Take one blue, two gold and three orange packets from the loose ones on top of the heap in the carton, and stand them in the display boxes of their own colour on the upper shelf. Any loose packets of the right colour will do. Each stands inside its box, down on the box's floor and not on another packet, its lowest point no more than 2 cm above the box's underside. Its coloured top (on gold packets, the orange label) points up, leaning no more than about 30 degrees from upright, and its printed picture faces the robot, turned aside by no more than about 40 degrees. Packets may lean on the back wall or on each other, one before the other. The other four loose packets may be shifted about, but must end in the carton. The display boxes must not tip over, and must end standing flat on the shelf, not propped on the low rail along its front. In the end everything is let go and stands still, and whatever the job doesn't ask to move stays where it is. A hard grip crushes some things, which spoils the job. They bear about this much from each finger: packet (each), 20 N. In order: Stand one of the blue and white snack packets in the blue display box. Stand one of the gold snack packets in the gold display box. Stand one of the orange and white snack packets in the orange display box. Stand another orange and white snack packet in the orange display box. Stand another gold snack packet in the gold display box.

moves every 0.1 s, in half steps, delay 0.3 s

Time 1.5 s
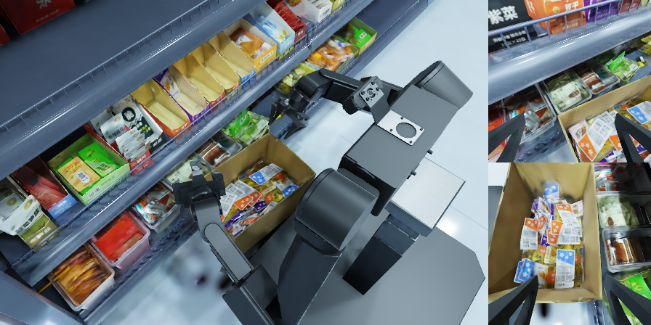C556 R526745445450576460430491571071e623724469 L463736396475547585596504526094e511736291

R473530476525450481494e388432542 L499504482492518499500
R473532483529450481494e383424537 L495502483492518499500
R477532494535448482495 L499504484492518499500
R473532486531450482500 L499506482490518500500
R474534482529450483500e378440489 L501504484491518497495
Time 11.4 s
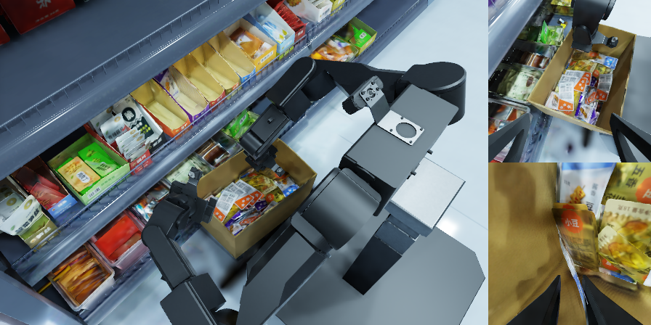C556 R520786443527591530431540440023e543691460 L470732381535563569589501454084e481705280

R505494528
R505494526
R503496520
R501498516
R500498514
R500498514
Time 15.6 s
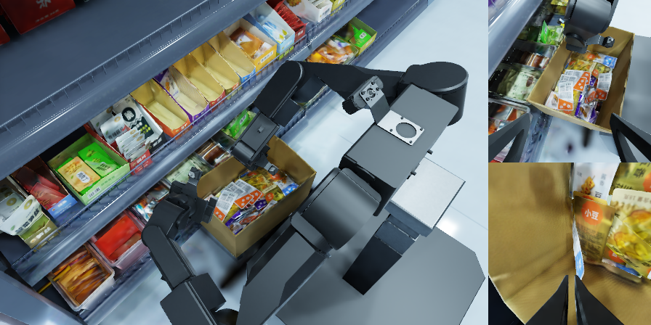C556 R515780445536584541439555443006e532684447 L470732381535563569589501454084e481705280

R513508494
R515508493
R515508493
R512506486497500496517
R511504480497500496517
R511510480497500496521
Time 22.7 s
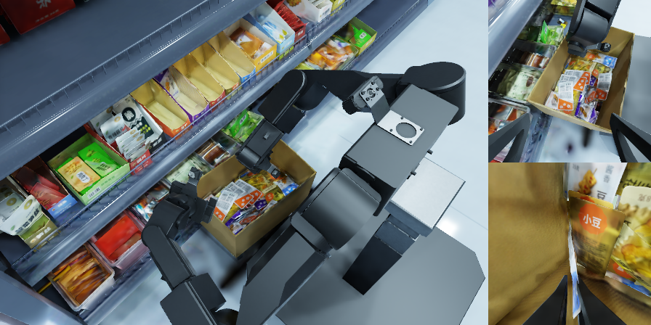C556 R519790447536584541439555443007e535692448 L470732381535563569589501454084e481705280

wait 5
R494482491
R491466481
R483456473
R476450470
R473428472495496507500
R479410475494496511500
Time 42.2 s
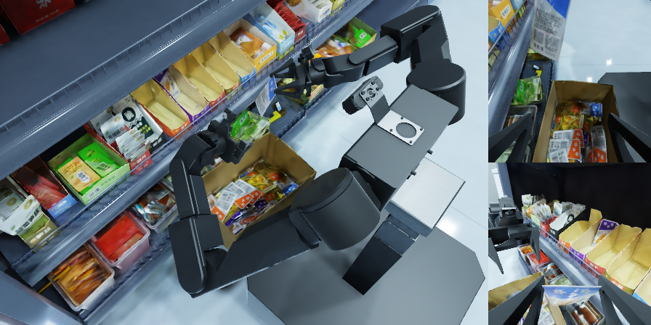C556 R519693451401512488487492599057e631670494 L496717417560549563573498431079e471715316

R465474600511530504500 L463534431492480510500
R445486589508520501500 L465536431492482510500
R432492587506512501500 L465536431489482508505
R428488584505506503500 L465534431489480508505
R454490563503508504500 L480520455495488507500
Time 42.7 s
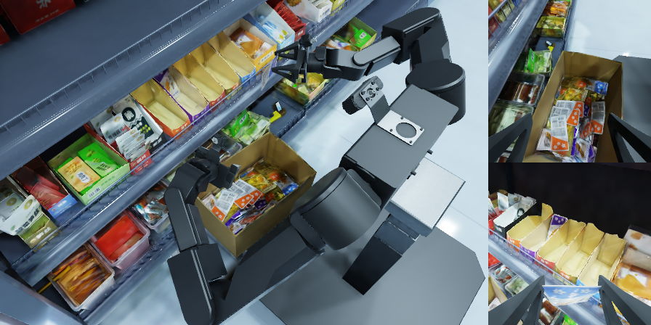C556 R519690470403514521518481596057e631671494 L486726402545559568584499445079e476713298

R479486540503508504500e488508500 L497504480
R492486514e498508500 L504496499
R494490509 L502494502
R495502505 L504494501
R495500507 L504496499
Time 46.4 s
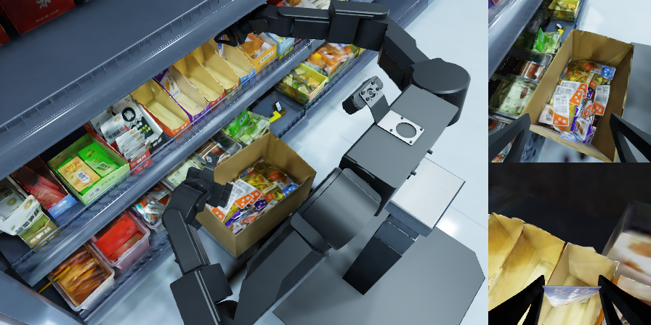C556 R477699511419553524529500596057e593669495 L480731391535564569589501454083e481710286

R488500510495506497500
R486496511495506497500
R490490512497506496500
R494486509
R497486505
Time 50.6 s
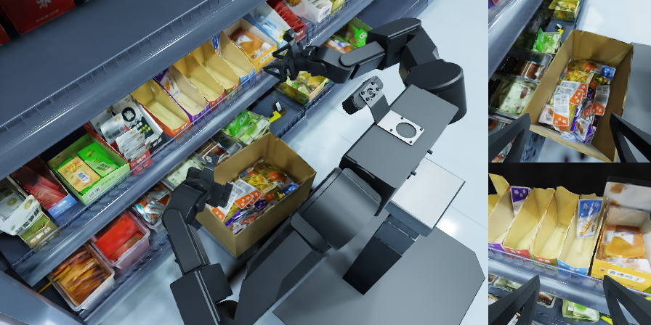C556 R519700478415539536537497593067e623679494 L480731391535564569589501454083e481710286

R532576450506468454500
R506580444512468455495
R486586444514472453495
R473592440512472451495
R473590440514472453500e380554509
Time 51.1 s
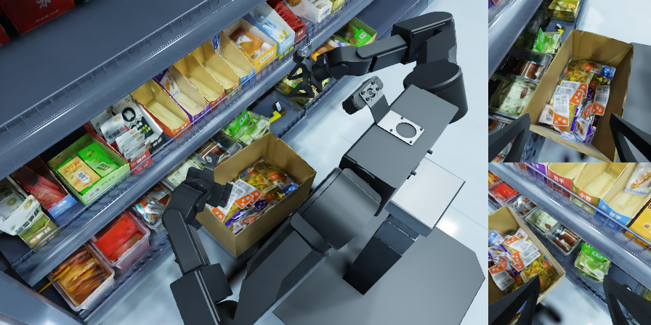C556 R534716465427568507501491600067e637673491 L480731391535564569589501454083e481710286

R474590448516474452495e378552499
R476596443512476453495
R480602445516474451495
R477596449518474450495
R474596456516476454495
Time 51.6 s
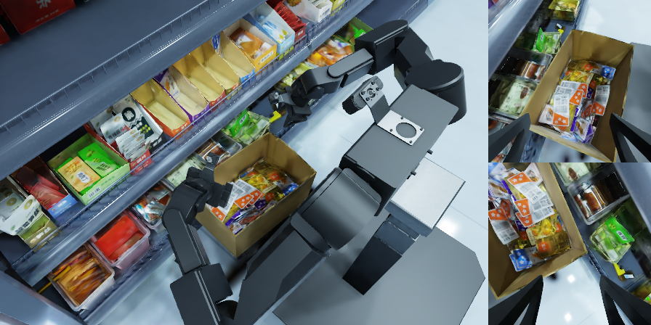C556 R529738450463593503471486595059e610683493 L480731391535564569589501454083e481710286

R477602459515480457495e360510454
R490606475514486463495e386506453
R490602492515486473500
R499604504507494484500
R510610510504500489500
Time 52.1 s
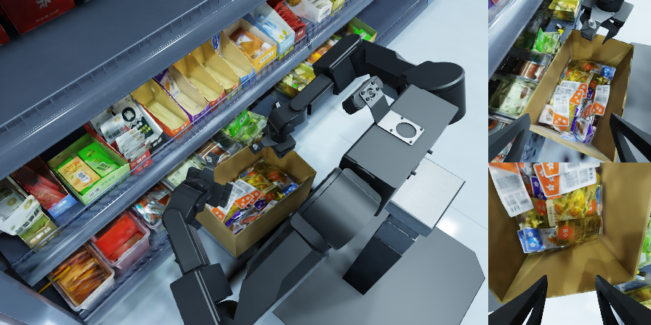C556 R526763436502599510446493584050e578691486 L480731391535564569589501454083e481710286

R526616512503502491500e487542472
R524612510e489542472
R516566509
R514532500
R505508495
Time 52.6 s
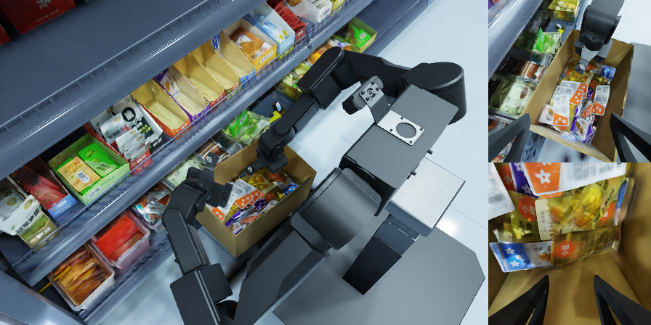C556 R525788438511598516441494580047e567697477 L480731391535564569589501454083e481710286

R503506493
R503506493
R503506493
R505506493
R503504493
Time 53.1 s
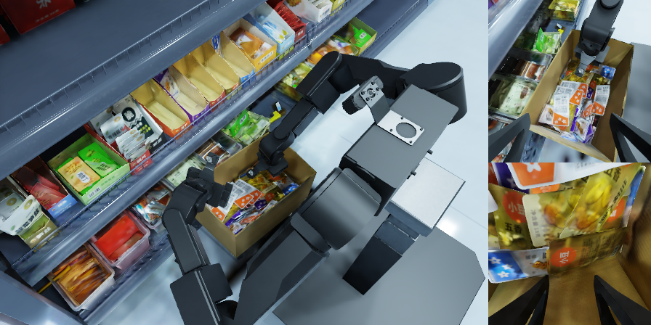C556 R526791438512598516442494581047e566699476 L480731391535564569589501454083e481710286

hold
hold
hold
R502514500
R502526498
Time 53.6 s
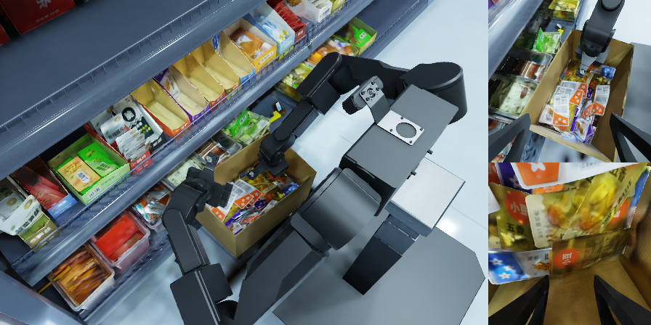C556 R527792438512598516441494581047e566700475 L480731391535564569589501454083e481710286

R502530500
R502526502
R503516506
R503514506
R503514504
R502512502
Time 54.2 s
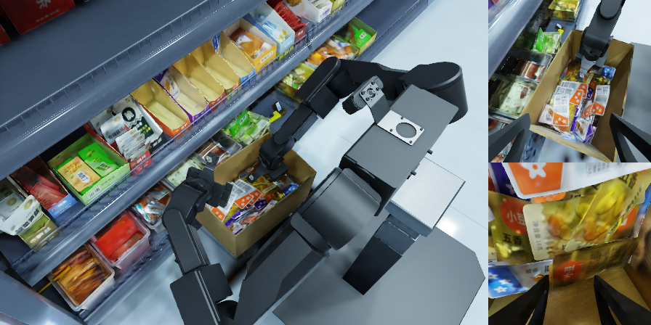C556 R526797437512598515441494581047e566703473 L480731391535564569589501454083e481710286

R501510504
R497510507
R496508513
R497508515
R497504515
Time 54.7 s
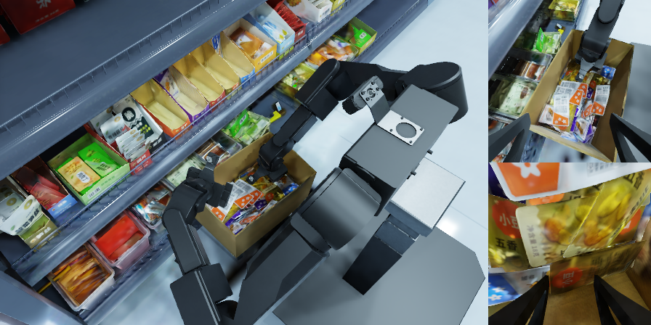C556 R526799437512598515441495581047e565704473 L480731391535564569589501454083e481710286

R499504514
R499502514
R499502514
R499502514
R499502514
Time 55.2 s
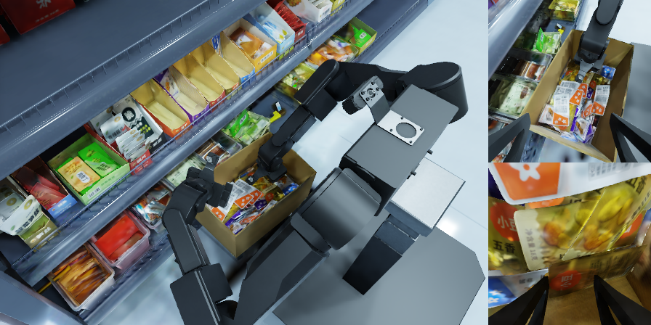C556 R525800437512598515440495580047e565704472 L480731391535564569589501454083e481710286

R499502514
R499502514
R499500514
R499498514
R499498514
R499498514
R499498514
R499498514
R499498514
R499498514
R499498514
R499498514
R497494515507504505500
R496492513514504510500
R499490508516500511500
R505490495514498510500
R507488493514498512495
R507484493514498512495
R505482495516498511495
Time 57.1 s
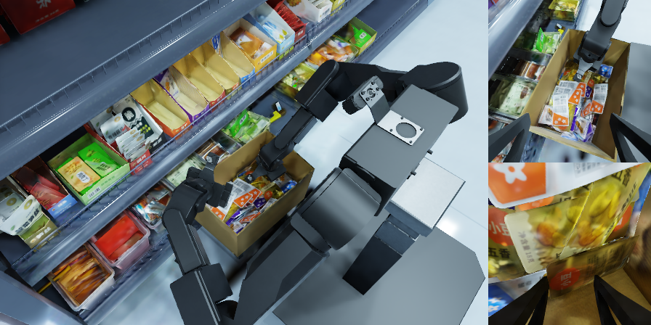C556 R524800440506597524443484580047e565704472 L480731391535564569589501454083e481710286

R503482495517498513500e514514498
R503484493515498514500e514518498
R506488491512500512500
R505486495514498512500
R509490492514498512500
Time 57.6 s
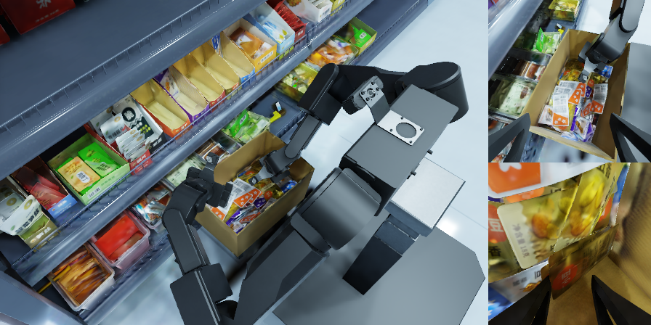C556 R524797441495591541445464575042e565707470 L480731391535564569589501454083e481710286

R508492486514496510495
R507494482512496510495e510524488
R503494481505496507500e511518494
R511502484
R505496495
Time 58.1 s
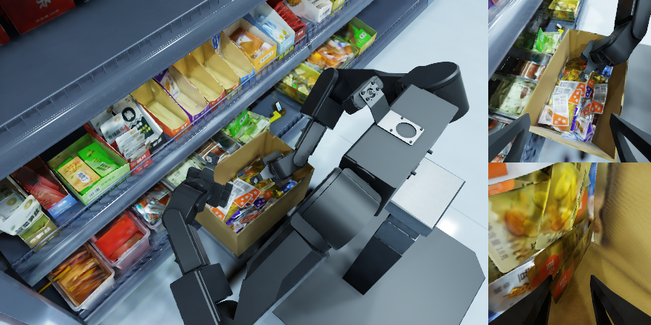C556 R524794444485582556451445568038e566710469 L480731391535564569589501454083e481710286

R502496500
R500500500500500500500
R500500500
hold
hold
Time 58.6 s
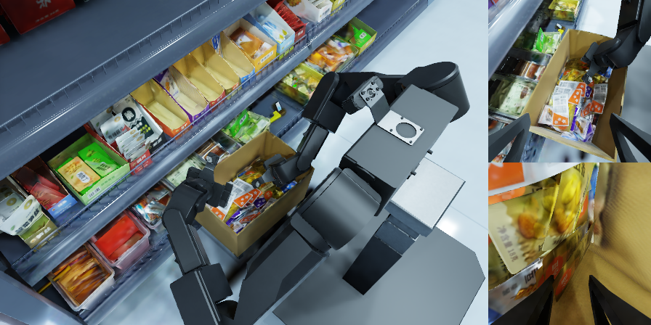C556 R524795442482580557452443566037e567712467 L480731391535564569589501454083e481710286

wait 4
R500494510502496500500
R495488519502492502500
R497490519502494502500
R496486525504492501495e520494519
R490482524505490503495e522494519
R492484524503494504495
R494490513502494502500
R494488511502494502495
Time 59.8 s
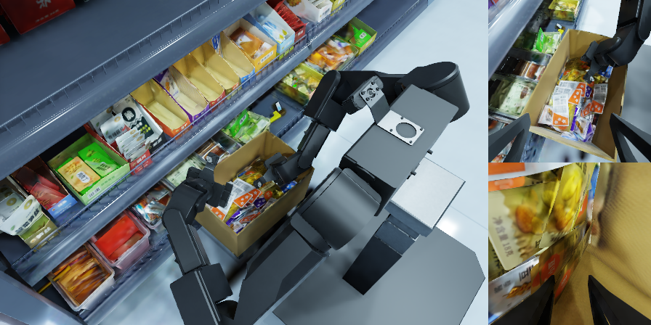C556 R524794444479579557448442562033e568712469 L480731391535564569589501454083e481710286

R493484516503492504495e517494513
R492482522505490503495e522492519
R496486523503496504500
R498490521
R501494518
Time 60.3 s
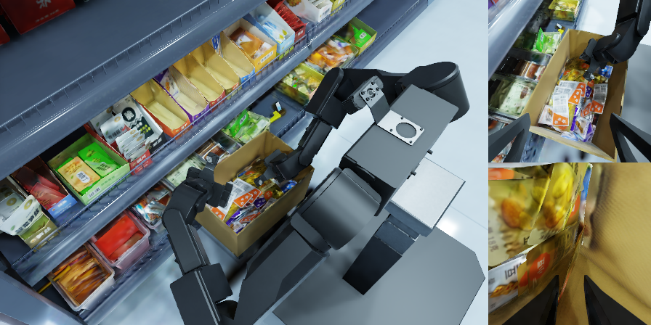C556 R523793446475578557444440557026e570711471 L480731391535564569589501454083e481710286

R503496516
R501496516
R500496514
R500496510
R499496508
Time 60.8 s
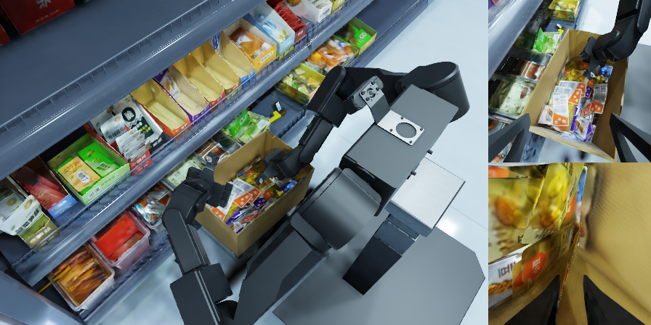C556 R522792446472578556443440556025e572710472 L480731391535564569589501454083e481710286

R499498508
R499498506
R499496504
R496496503
R496496503
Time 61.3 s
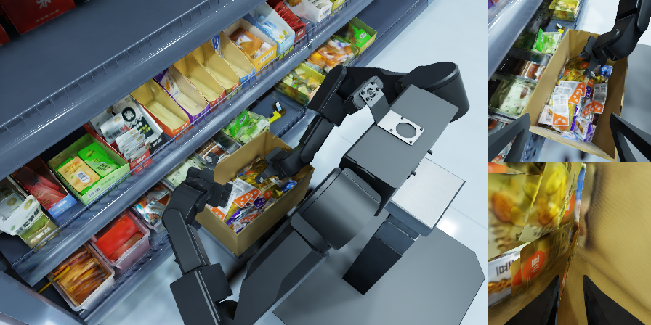C556 R523792447472578556444440556025e573710473 L480731391535564569589501454083e481710286

R496498503
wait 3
R497500496505500505495
R497500494510500510495
R504508487507498505495
R509518482502498498495e506520487
R507518482500498498495e506518491
R508520478495500497495
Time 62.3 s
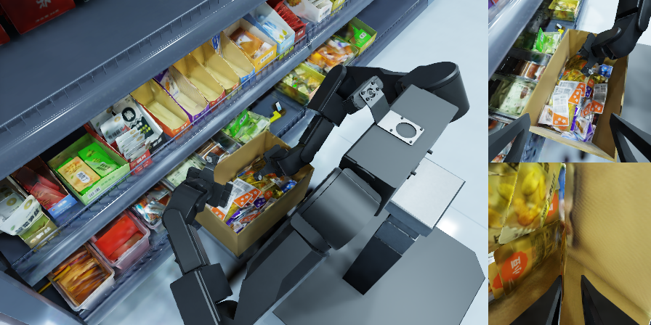C556 R521789449468573560448433554019e573710473 L480731391535564569589501454083e481710286

R511520480
R509518482
R507514484
R504508487
R498504490
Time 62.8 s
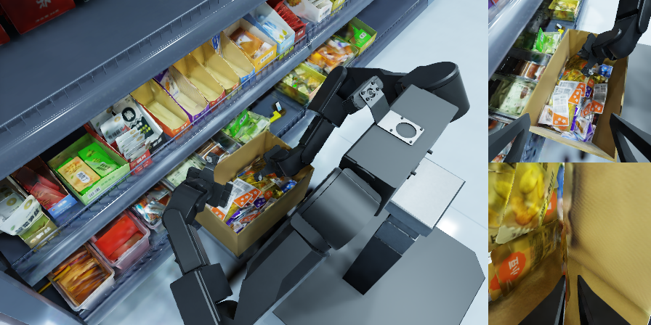C556 R521789449468572562448432552012e573711472 L480731391535564569589501454083e481710286

R499502492
R501502494
hold
hold
hold
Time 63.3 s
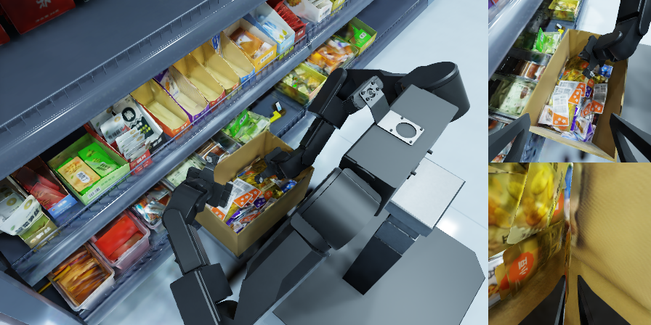C556 R522790448469573561448433553012e573712472 L480731391535564569589501454083e481710286

R501502496500498500495
R503504493500498500495
R501502496
hold
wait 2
R500500500500500502507
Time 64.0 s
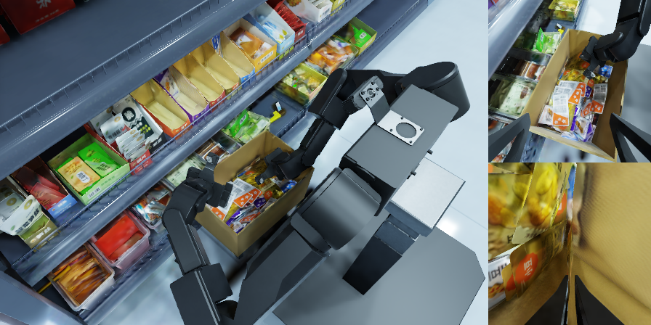C556 R522791448469573561447434553006e573712471 L480731391535564569589501454083e481710286

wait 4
R503486493497500494500
R504472487492500491500
R498450486490496490500
R491430483489492494500
R481404485489486496500
R476388488489480496500
R464378490492472501500e494416544
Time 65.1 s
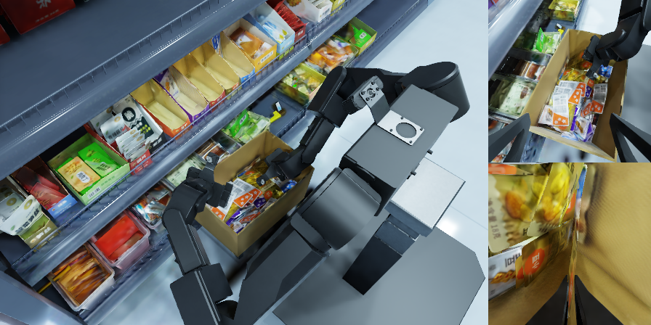C556 R523788444473578557441440554005e573709473 L480731391535564569589501454083e481710286

R463380486495468505500
R468398477495460507500 L504508532493518507500
R463406476498452513500 L505514564489536516500
R463418476502448514500 L497508596493540519500
R467428473505444515500 L501516595491540516500
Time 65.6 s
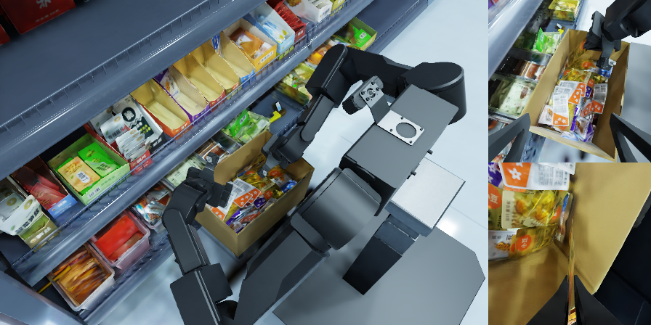C556 R518766439465582545427446542005e570694480 L481731391536565567588501452083e479710289

R466436471505442517500 L500516557491522508500
R467438473507442519500 L495508527
R467438475507442519500e511450516 L498508500
R469440475507444517500e517456515 L496508499
R465438476503446520500 L496508499
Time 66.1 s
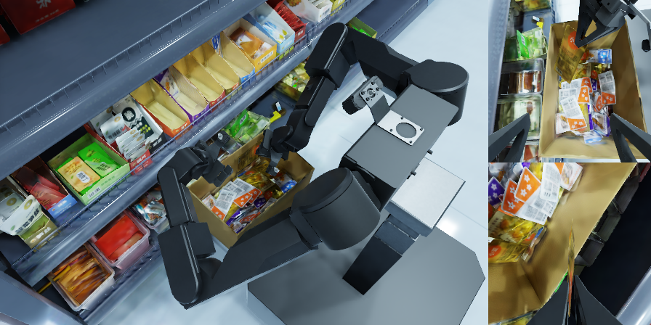C556 R508751429439576520423437503005e566678484 L482733407542575551569510428083e468709311

R459432477506444521500 L496508499
R462434480507446519500 L498506498
R466444480507446517500e507458507 L500504498
R477464494506470511500e509480506
R482476513501498508500
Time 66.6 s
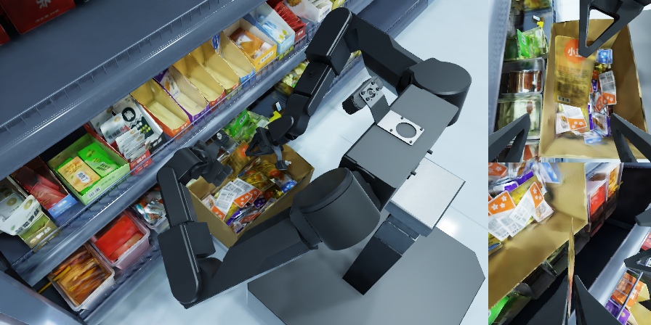C556 R500739419426565484443427462005e566668485 L481733408542575551570509429083e468709312

R491490518
R493492518
R493492518
R493490518
R494492513
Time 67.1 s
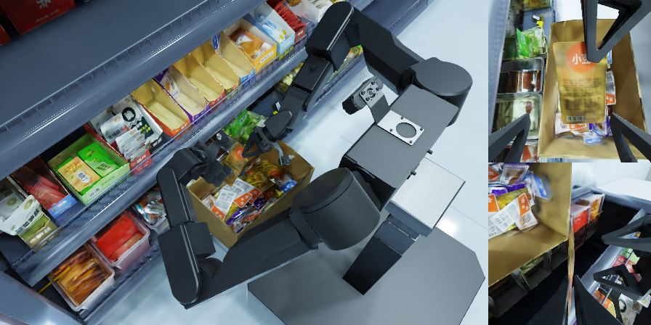C556 R498734414427562470457425450005e567664486 L481734407542575550570508429083e468710311

R493492507
R493492505
R494494503
R498496502
hold
hold
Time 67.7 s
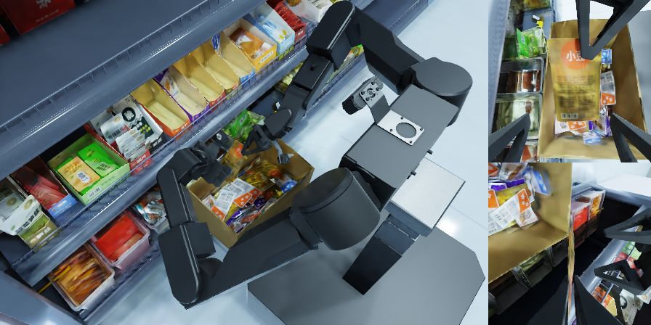C556 R497734416427561471457425450005e567663486 L482734407542575550570508429083e468710311

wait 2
L509522503501492504500
L517538503499486508500
L529530503501492504500
L538508520507502503500
L525506524507502505500
L524508522506502501500
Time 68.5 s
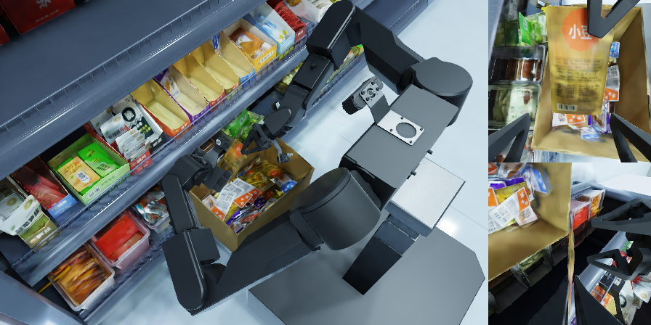C556 R497733416426561471457425450005e567663486 L481741406536578551575507435083e471713309

L523506516
L517502517
L513502518
L515504518
L515508518
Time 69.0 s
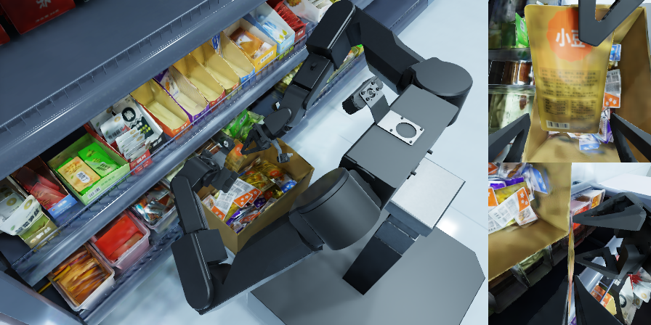C556 R497733416426561471457425450005e567663486 L484744408535578552576509435083e475718310

L513508516
L511508516
L508504513
L506500509
L504498509
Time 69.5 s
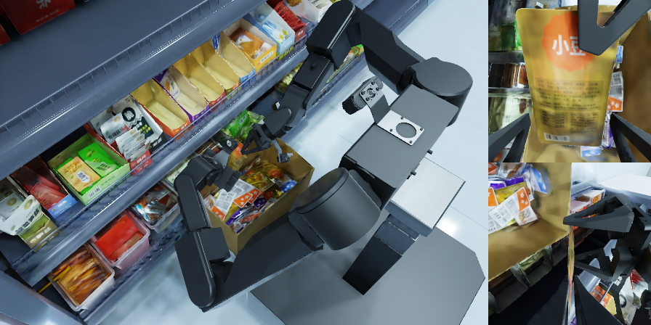C556 R497733416426561471457425450005e567663486 L486746410535577553575510435083e476720312

L503498508
L503498508
L506498509
L505498507
L503498504
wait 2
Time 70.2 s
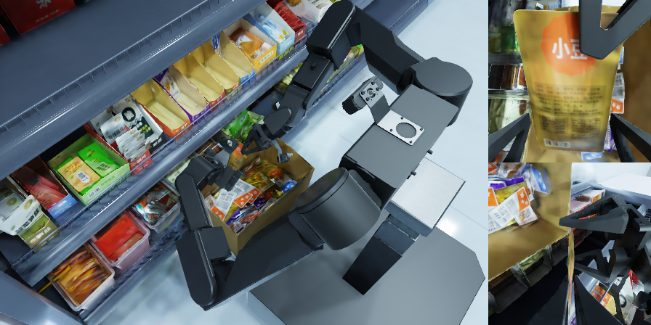C556 R497733416426561471457425450005e567663486 L487747411535577553575510435083e476721313

L500498500500500502495
L500498500500500502495
L502498502500500500495
L502498502500500500495
L502498502500500500495
L502498500500500500495
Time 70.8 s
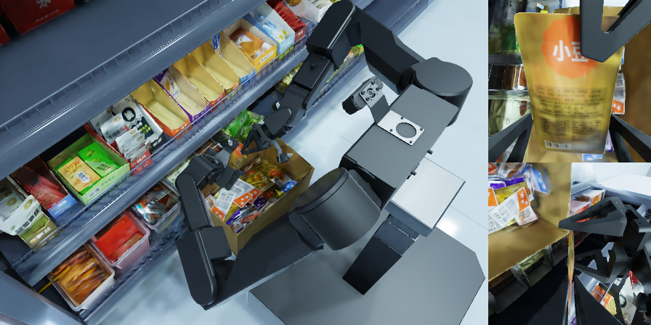C556 R497733416426561471457425450005e567663486 L487747412535577553575511435079e476721313

L502498500502500500495
L502500500502500500495
L502500500500500500495
L502500500500500502495
L502498502500502500495
